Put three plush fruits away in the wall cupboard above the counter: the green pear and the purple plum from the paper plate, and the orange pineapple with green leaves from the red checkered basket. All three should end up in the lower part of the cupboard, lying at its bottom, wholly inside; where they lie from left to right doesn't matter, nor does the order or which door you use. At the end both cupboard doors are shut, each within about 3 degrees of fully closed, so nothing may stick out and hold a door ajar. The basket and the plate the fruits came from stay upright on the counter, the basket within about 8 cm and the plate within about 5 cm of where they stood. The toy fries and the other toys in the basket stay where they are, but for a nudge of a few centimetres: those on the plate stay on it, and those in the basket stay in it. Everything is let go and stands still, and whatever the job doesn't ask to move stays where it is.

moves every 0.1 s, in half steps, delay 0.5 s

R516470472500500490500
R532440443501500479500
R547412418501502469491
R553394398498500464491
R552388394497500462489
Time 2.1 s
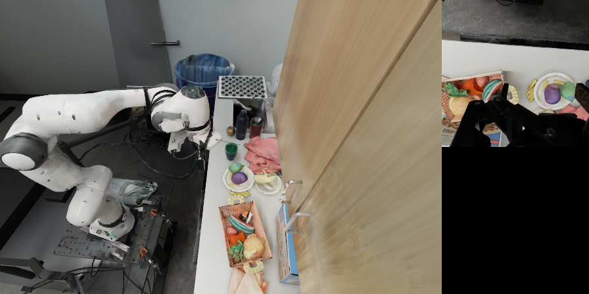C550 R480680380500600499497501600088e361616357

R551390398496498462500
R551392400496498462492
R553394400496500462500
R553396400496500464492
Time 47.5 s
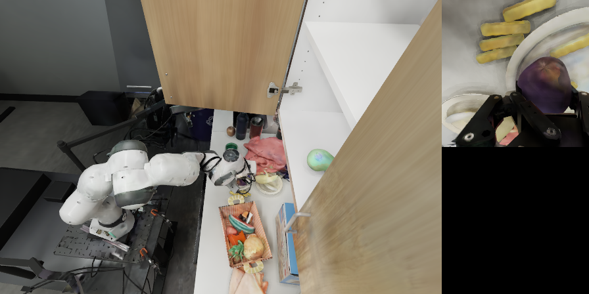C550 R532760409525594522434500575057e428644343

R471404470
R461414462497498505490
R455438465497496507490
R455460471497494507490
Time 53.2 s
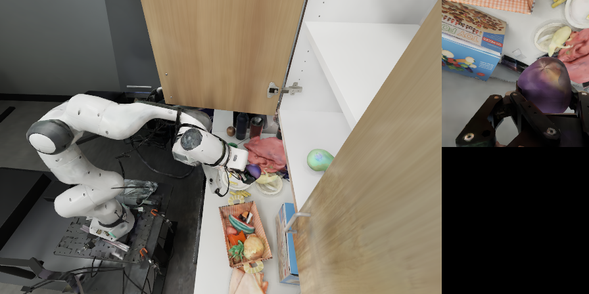C550 R530677365560578516467506594057e375618371

R494378409511530483490
R500380408513530485490
R508380406511530485490
R539392409511528487490
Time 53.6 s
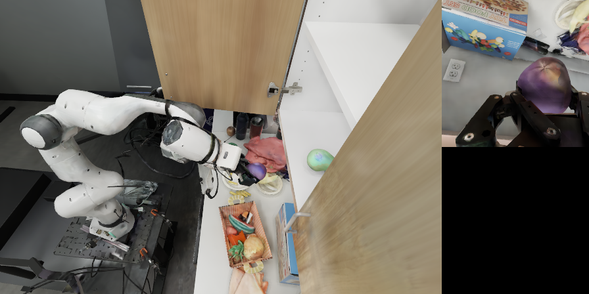C550 R529657351570571509480508598057e371619375

R568404413510526490490
R593440432509520494490
R609466447507514496490
R614480460507508496490
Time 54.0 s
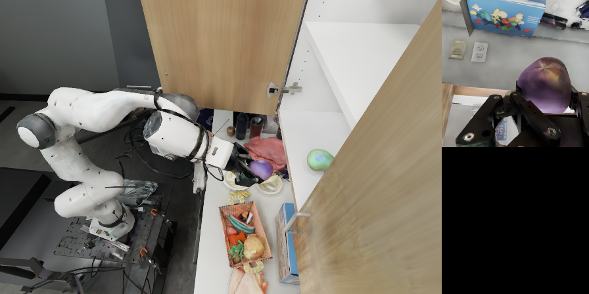C550 R530636338578562502494505600057e370619375

R616486468507504494490
R615486474509502494490
R600484478511502493490
R598486482513500493490
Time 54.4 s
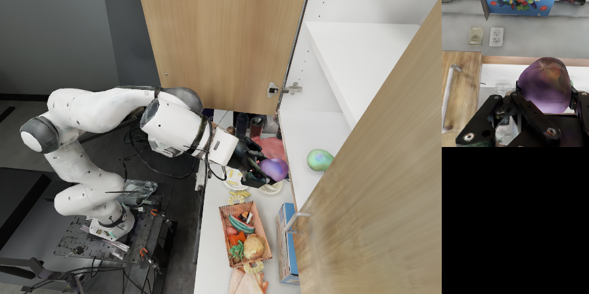C550 R537622329581558494505503600057e377618368

R593490487513498493490
R577498495510498498490
R567508495508500500490
R556512494506502501490
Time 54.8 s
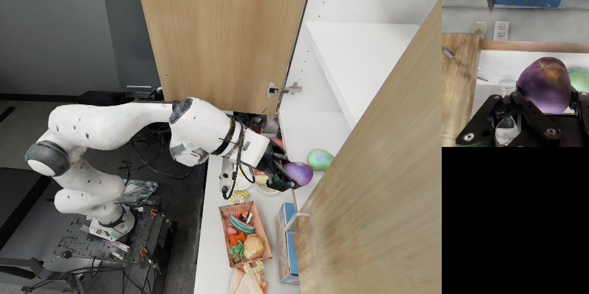C550 R551622326580559490508505600057e388619351

R548512493
R533508493
R523510493
R515512493
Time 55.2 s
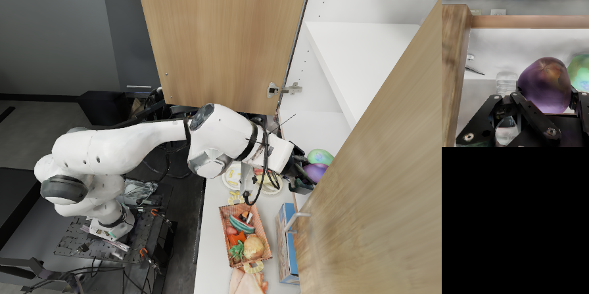C550 R564621324582556493507502600057e398624336

R512516491
R511516493
R509512494
R509512494
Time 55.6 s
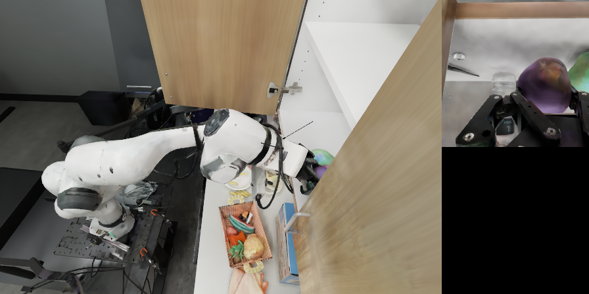C550 R570623324582556495506500600057e405628332

R510512492
R508510492
R508506492
R507502494500504498521
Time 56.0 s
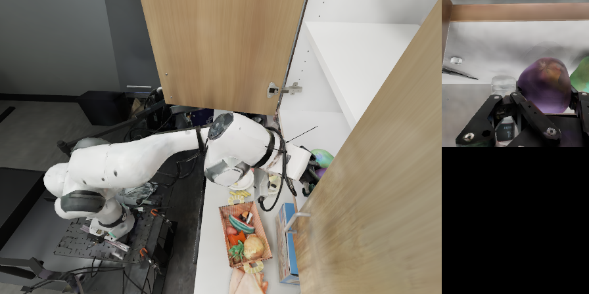C550 R572626324582557495506500600057e407629331

R505498495499504496521
R505498495499504496521
R505498495499504496514
R505500495502504498506
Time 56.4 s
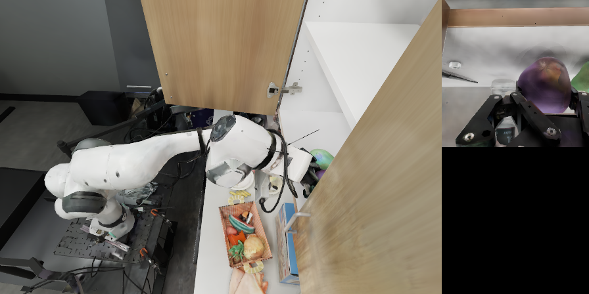C550 R572628324581558495506500600057e407630331

R503502497
hold
hold
hold
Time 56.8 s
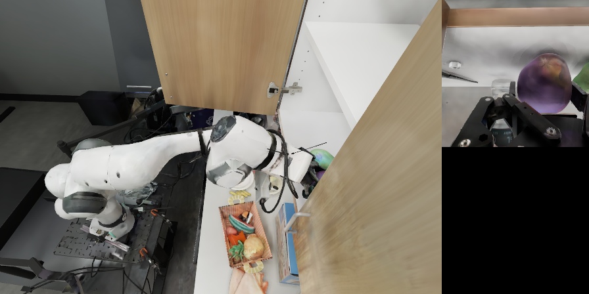C550 R573627324582557495506500600075e408630331

hold
R474488502
R449474503
R423468505
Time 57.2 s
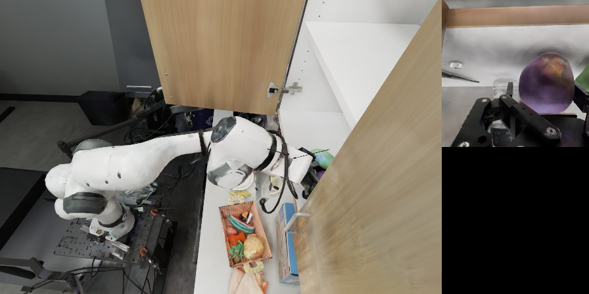C550 R573628323582557494508499600078e408630331

R401470508
R395484509495500505500
R399502508492500508500
R409518506492502508500
R419528504489502507500
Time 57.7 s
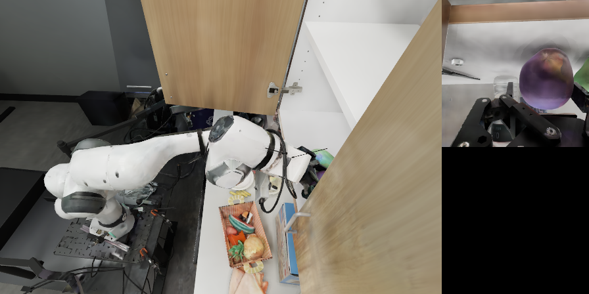C550 R572625323583555494508498600078e406629331

R426532500489502507500
R430534497489504507500
R423536495491504506506
R417538494491504504506
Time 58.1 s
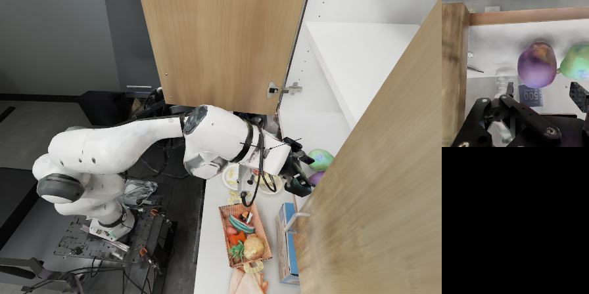C550 R560617324584554497507495600078e395622338

R394556495492502508507
R375574500492498510500
R376612495493494516500
R383642491493492522500
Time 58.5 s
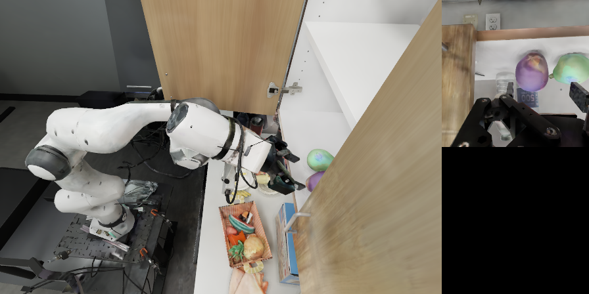C550 R551618325583555497507496600079e386618352

R405672487494488528500
R425688486494486530500
R439692485497484531500
R448690487499482531500
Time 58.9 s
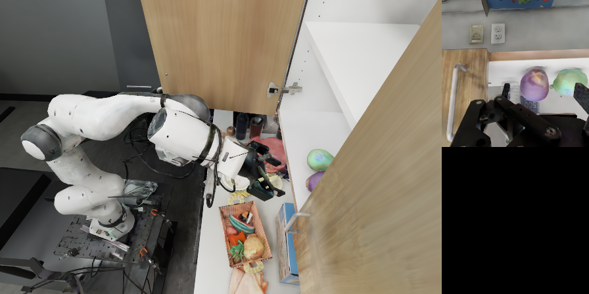C550 R539624324582557496507497600086e379617365

R452686488499480531500
R456684487499478531500
R458682487499478531494
R458682485497478531494
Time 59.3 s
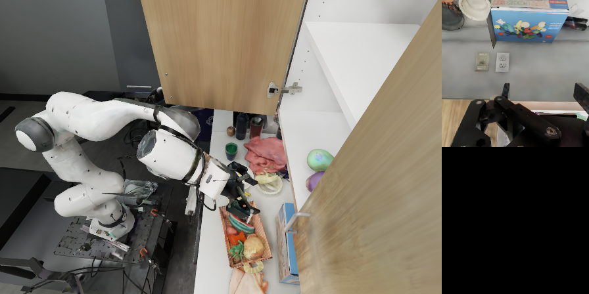C550 R526646320574567496504501600086e372618371

R459682483497478531494
R461680482496480530500
R465670481498480527500
R470662484497482525500
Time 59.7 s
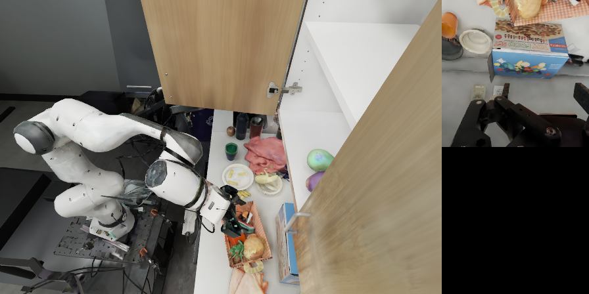C550 R519673317563577500498501600086e373617368

R477638487499482521500
R481616490498484517500
R487586495499488513500
R489562496498490509500
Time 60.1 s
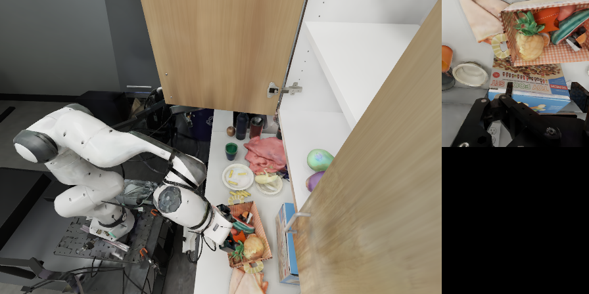C550 R513699314550587504490501600079e378617360

R492538500499492506500
R492520500
R494510501
R494506501
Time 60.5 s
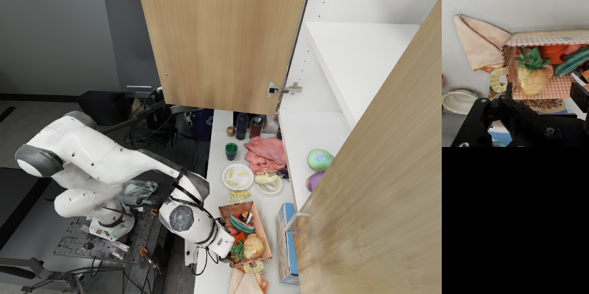C550 R509719311539592506484500599079e384617351

R494506501
R494506501
R494506501
R494504501
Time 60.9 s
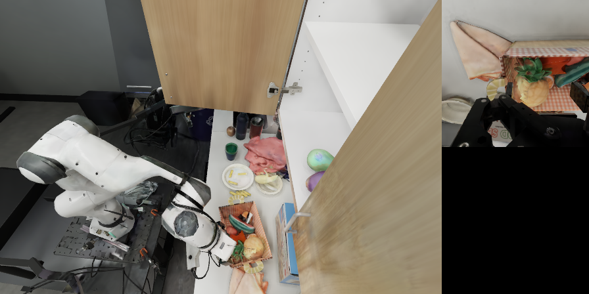C550 R509725311536593507481499598079e386618347

R494504501
R496504501
hold
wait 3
R511526502500494500500
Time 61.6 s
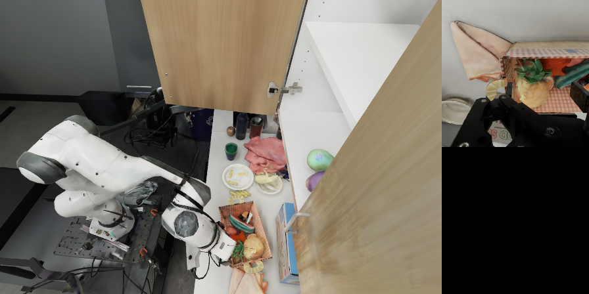C550 R508725311536593507480500598079e386618347

R521552501500486500500
R533576503500482500500
R546590502502482498500
R552586505503488495500
R555578506503494495500
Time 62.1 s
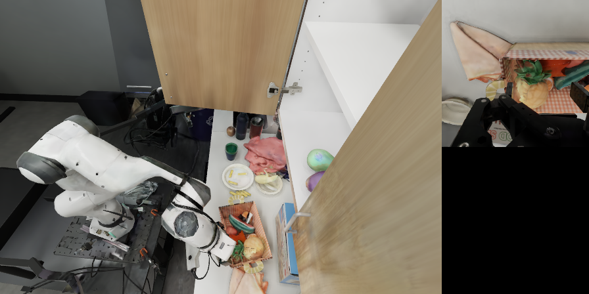C550 R508726311536593507480500598079e387618346

R549564507
R544552504
R538538504
R531526501500506498500
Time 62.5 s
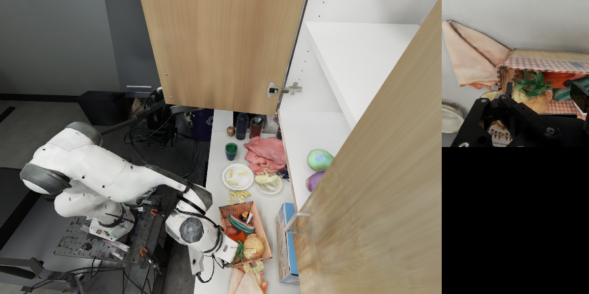C550 R509736311533594510472500596079e391620340

R525514501500506498500
R520506500500506498500
R518502498500506498500
R516500498500506498500
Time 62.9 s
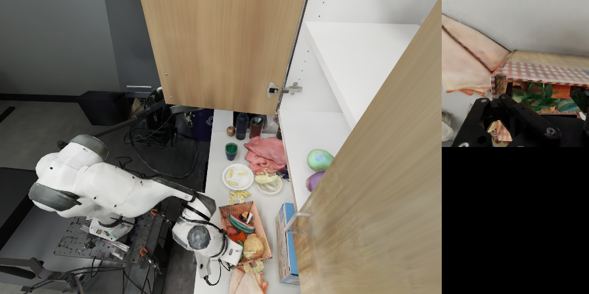C550 R514746312534593512468499595079e397625331

R516500498500506498460
R516500498500506498460
R512502499500506498460
R508502500500504500460
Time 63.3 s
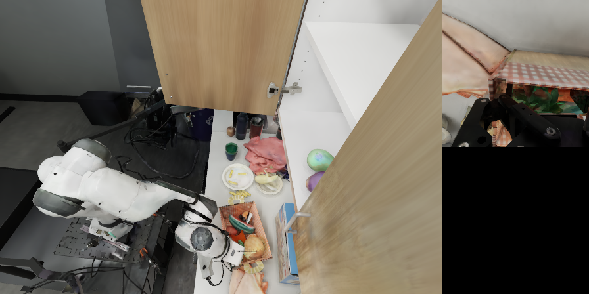C550 R515749313534593512467499594079e399626329

R504502501500502500460
R502502502500502500460
R502502502500500500460
R502502500500500500460
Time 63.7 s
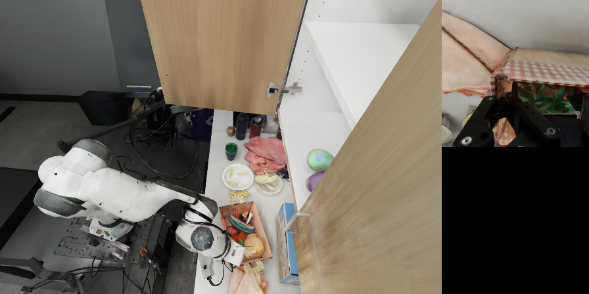C550 R516748312534593512468500595062e400627329

R500476500500500500460
R500452500
R497416503
R489388507
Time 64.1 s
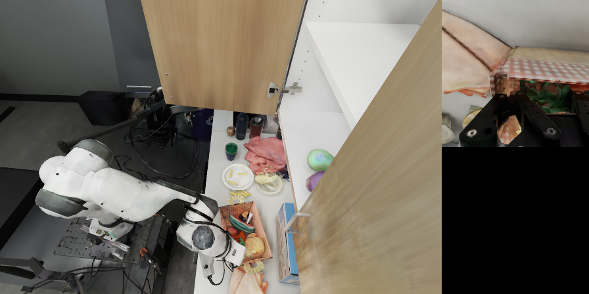C550 R517749312535593511470500595047e401627329

R477370517
R463366525
R453384529
R449404530
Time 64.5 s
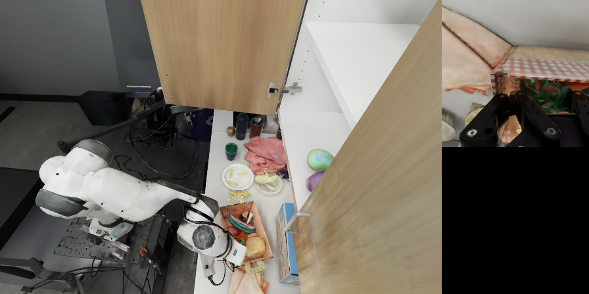C550 R518747312535593511470501595046e400626330

R454432525
R457454520
R462476515
R468490511
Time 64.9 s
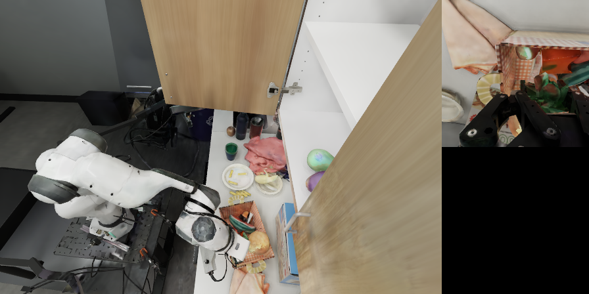C550 R519730313536593510471501596046e395622337

R469498509502494502490
R471500509502494502490
R473498508502494502490
R475496508
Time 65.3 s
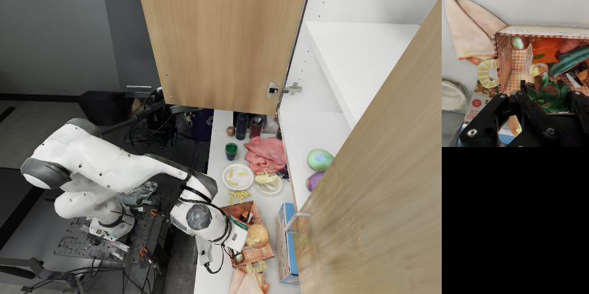C550 R517719315536593509472501596046e389619344

R479494507
R485496505
R491498504
R497500503
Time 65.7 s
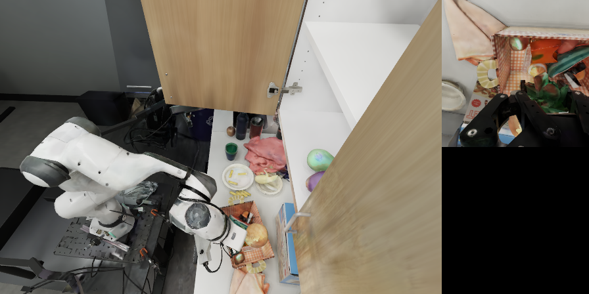C550 R516719316535593510472501596046e388619346

hold
hold
hold
hold
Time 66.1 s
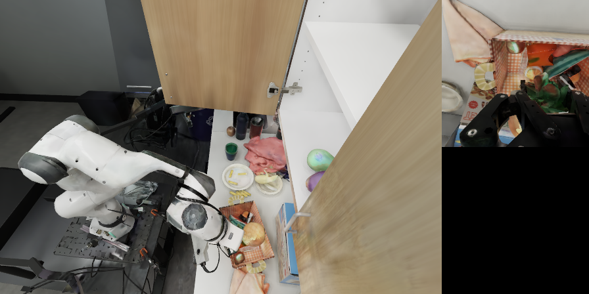C550 R513719317535593511470500595045e386618347

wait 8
R504498499
R504498499
R504498499
hold
hold
hold
hold
R491462523501502496490
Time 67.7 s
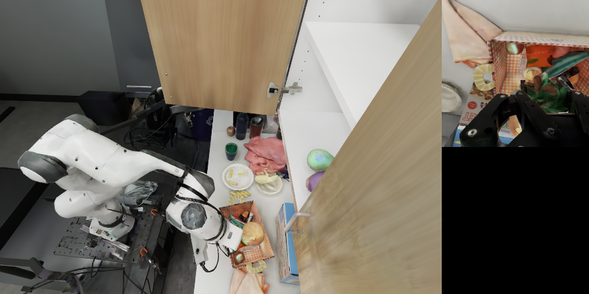C550 R513719317535593511470500595045e386618348

R484424547501504494490
R484386567501506487490
R483362578499508486490
R483354580498510484490
R482354576500512484490
R483360571502516483490
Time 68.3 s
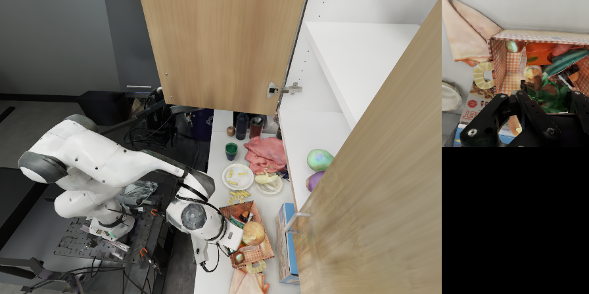C550 R513717318536593512470499595045e385618349

R485362569504516483490
R487366569504516483490
R487366569507516484490
R489366568507516484490
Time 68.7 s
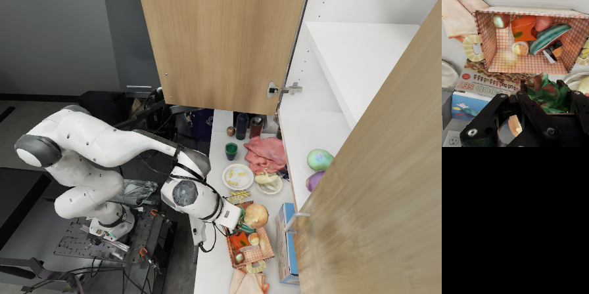C550 R515698329544589513471500596045e377617360

R491366568507516484490
R493366567509516484490
R493368567509516484490
R497368568509516484490
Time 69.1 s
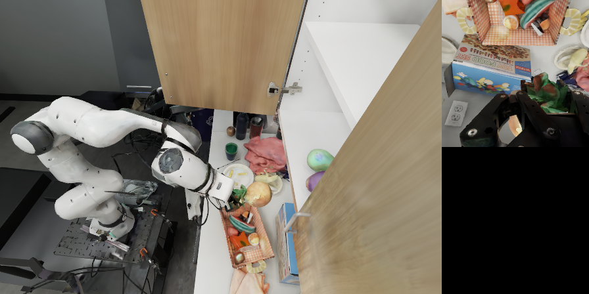C550 R515677340553584511476503597045e368618370

R503370569509516484490
R526378568507514484490
R548388567507514486490
R569418550504514491490
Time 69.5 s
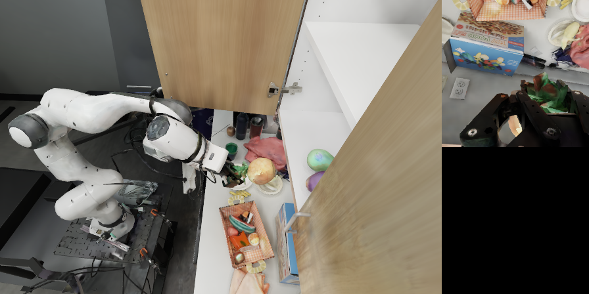C550 R516656351562578509482503598045e361619376

R587444532503512493490
R598460517503510495490
R579474503503508497490
R584480500503508497490
